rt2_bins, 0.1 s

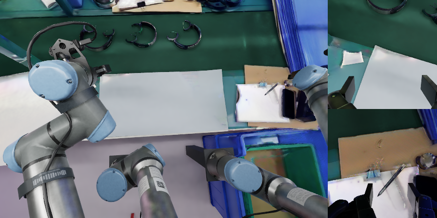R 396 -589 177, 30 -6 -95, -23 -97 -1, 50. L 421 309 258, 45 17 -88, 32 -95 -2, 88. Camera 170 65 789, 18 -4 -98, -6 -100 3

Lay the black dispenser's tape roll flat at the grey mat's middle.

0 119 108 131 130 137 124 110 123 129 144 127 130 116 0
